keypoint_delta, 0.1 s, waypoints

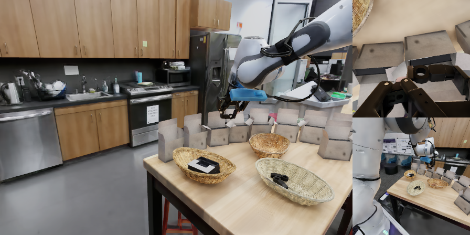R 236 260 834, -9 94 33, -99 -5 -14, 56. Camera 423, 0 31 95, 100 -1 0

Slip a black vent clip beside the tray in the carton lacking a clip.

R479515534454495502534500505
